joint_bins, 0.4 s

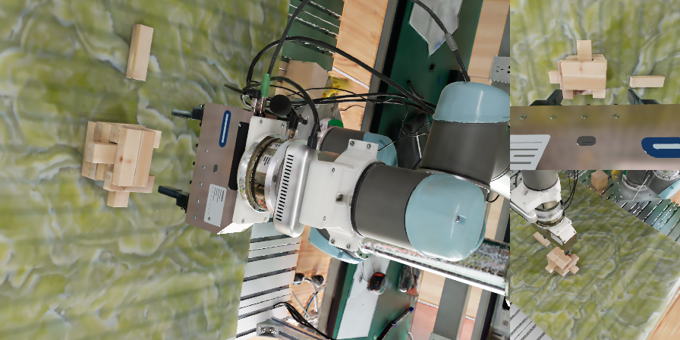R joints -12 -84 96 -104 -90 -9, 543 6 125, 0 0 -100, -3 -100 0, 90. Camera 1069 -63 640, -80 10 -59, -59 -17 79

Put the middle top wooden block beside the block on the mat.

132 131 134 119 128 132 207
